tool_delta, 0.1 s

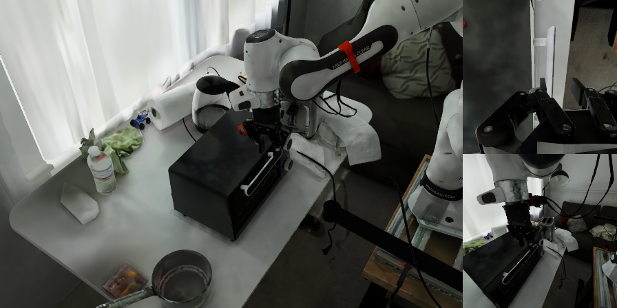R 103 825 868, 11 99 -8, 84 -13 -53, 40. Camera 1084, 0 69 72, 100 0 0

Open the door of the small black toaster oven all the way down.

R501500529500500500499
